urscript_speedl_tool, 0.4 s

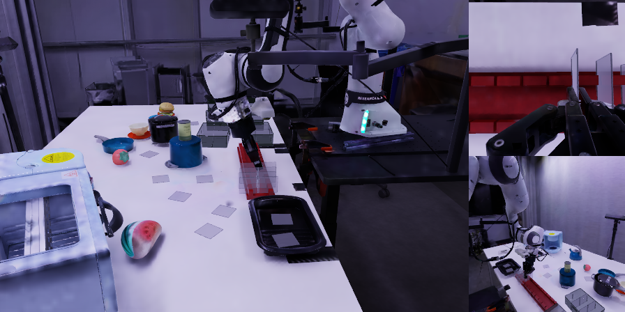R 71 480 1089, 38 93 3, 6 1 -100, 7. Camera 534, 0 38 92, 100 0 0

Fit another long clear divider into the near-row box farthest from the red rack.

speedl(in_tool([0.018, 0.000, -0.039, 0.00, 0.00, 0.00]), a=5)
rq_move(255)
